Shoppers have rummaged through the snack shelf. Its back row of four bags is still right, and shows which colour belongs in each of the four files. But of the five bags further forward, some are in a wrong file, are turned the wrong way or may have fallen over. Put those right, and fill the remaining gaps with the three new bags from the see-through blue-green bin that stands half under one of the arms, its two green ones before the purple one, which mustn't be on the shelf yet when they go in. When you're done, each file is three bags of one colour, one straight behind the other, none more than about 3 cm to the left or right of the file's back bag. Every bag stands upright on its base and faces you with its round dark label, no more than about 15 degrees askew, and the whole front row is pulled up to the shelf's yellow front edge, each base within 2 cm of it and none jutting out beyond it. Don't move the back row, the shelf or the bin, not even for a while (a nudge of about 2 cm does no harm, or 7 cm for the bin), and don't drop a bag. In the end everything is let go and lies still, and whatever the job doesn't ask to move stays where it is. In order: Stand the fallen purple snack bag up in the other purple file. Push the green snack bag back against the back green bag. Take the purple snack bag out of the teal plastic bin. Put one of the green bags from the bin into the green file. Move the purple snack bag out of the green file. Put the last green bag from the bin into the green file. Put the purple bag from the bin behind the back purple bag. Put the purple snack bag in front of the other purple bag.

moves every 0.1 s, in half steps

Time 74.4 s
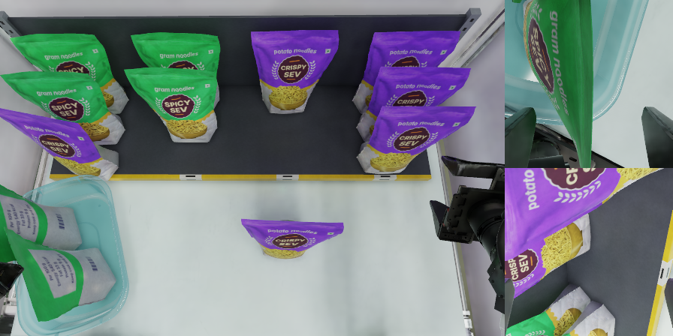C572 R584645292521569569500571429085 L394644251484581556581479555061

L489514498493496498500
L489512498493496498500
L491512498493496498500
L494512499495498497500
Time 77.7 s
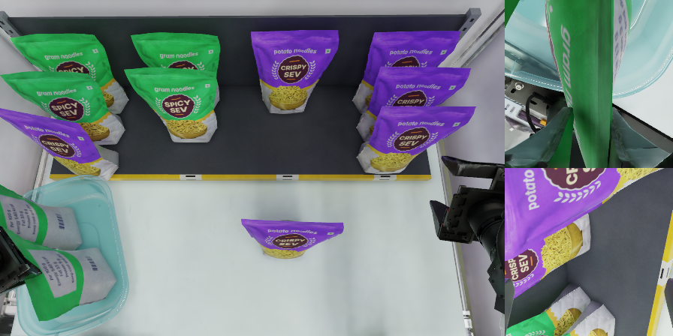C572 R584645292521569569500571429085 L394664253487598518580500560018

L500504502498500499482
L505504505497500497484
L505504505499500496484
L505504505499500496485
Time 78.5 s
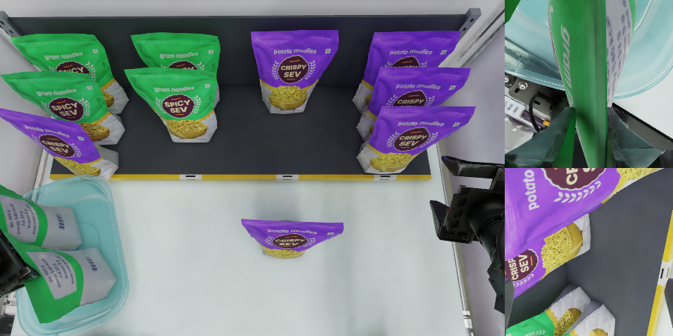C572 R584645292521569569500571429085 L394663251485597519580500560016

L536454436531502511490
L537448433538502511490
L531448443540500513490
L526450453540498511490
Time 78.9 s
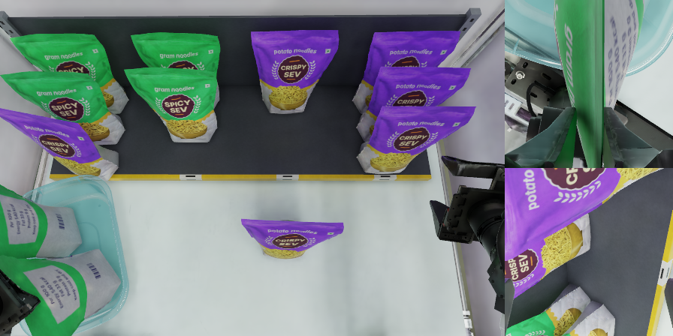C572 R584645292521569569500571429085 L400657240480592533580496559015

L514458474534496506490
L504466493528494506490
L498472507522494505490
L494474516520498505490
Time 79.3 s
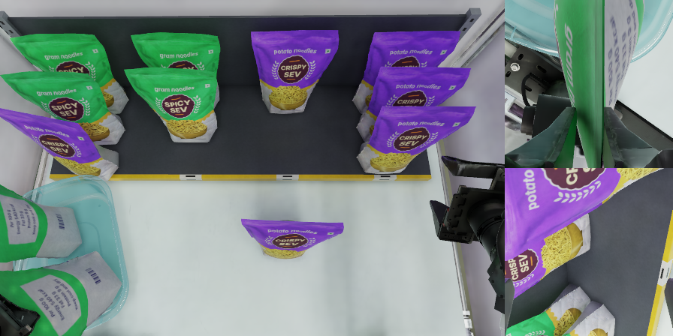C572 R584645292521569569500571429085 L402655235479590538579493561015

L493476520520498505490
L493476520520498505490
L493476522520500505490
L493476520520500505490
L493476520520500507490
L493476520518500508490
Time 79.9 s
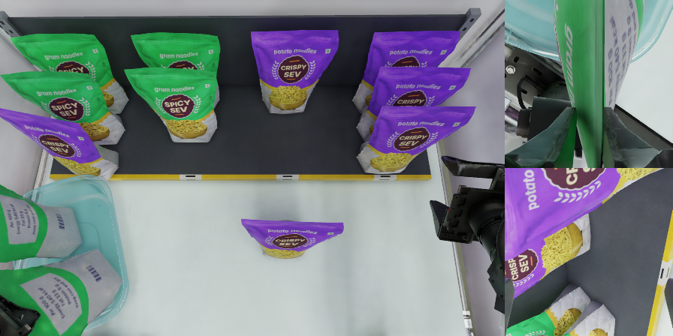C572 R584645292521569569500571429085 L402655236479590539578491562015

L494478516514502507490
L495484512509500504490
L496494507
L499500504
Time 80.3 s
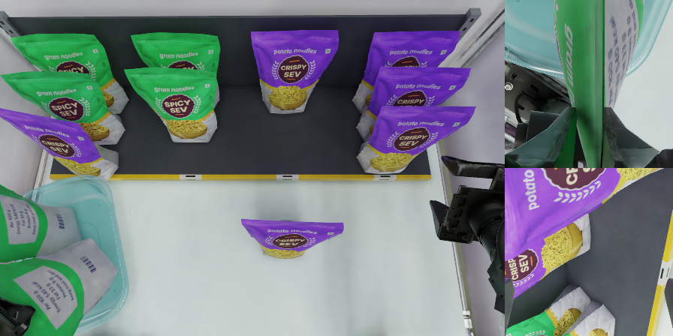C572 R584645292521569569500571429085 L402652238477586546579489561015

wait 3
L502490501508496498490
L509474502516494496490
L514458505527486491490
L516444508536478487490
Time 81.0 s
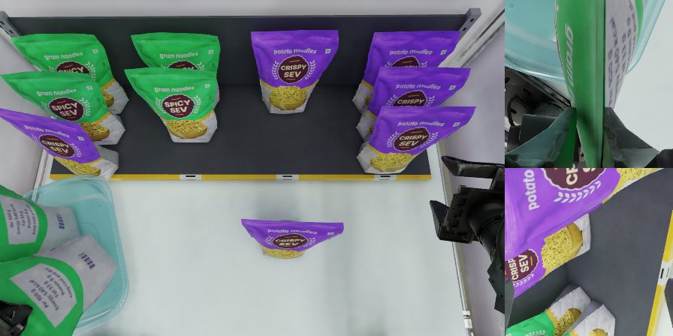C572 R584645292521569569500571429085 L402649239476583550576484563015

L519444510538468480490
L519446512539462476490
L522454522537458464490
L521460528535454457490
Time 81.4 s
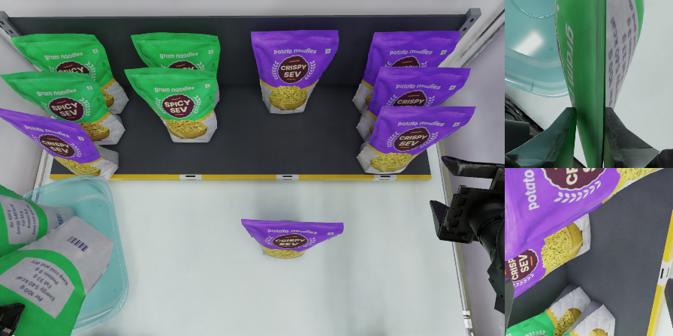C572 R584645292521569569500571429085 L403642239473577558561466572015

L524460548534450446490
L526458564532450439490
L539466602521458435490
L549474634511468434490
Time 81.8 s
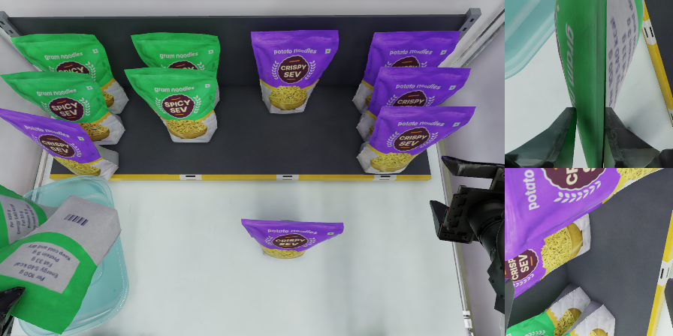C572 R584645292521569569500571429085 L408637247480576561535447577015

L571494658499476445490
L577506666494474458490
L590518657494466477490
L595522646497460486490
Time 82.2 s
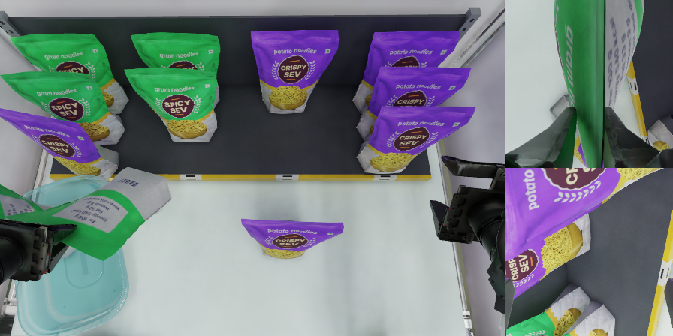C572 R584645292521569569500571429085 L423642272495586551523452585015

L598520624503456495490
L592522616506452499490
L581526598507454502490
L573526581507456504490
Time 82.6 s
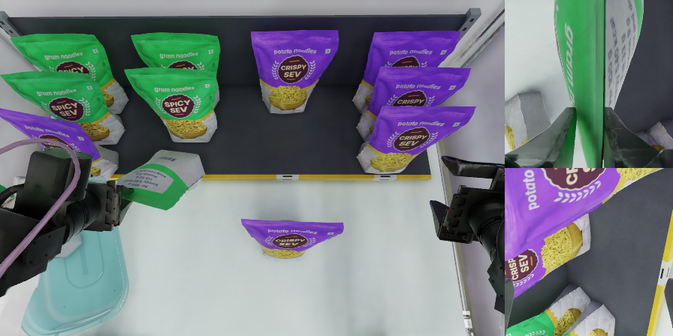C572 R584645292521569569500571429085 L442650288491589545512456589015

L558522562510462506490
L547516548510468508490
L530508532510476508490
L520502522509482510490
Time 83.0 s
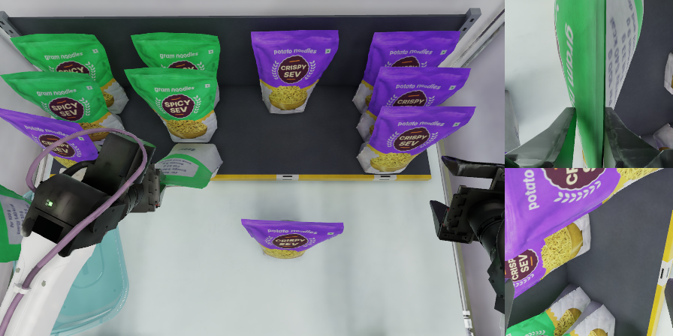C572 R584645292521569569500571429085 L453656295487590543503457590016

L501494512509486510490
L489490507509490512490
L482486500509492512490
L479486499509492512490
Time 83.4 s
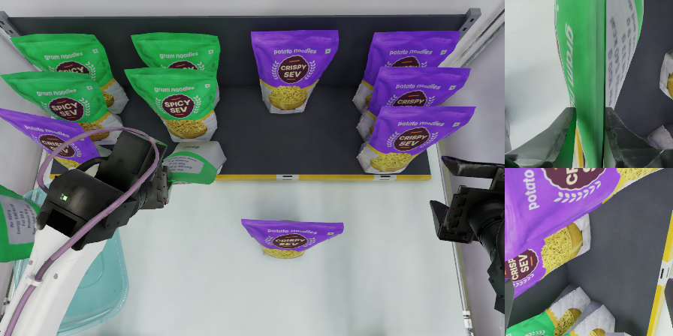C572 R584645292521569569500571429085 L455657297487589543501457590016

L479486499509492512490
L479486499509492512490
L481486498507494513490
L483488498506496509490
